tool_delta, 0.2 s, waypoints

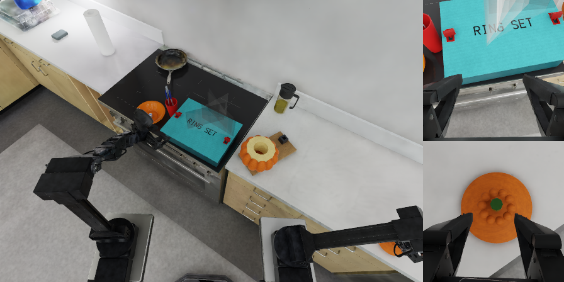R 778 999 133, 53 82 20, 35 1 -94, 52. L -208 831 536, 55 60 58, 73 0 -68, 78. Camera 1082, 1 86 51, 100 -1 0

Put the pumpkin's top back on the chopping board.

R500503517500500500499 L500500500500500500501
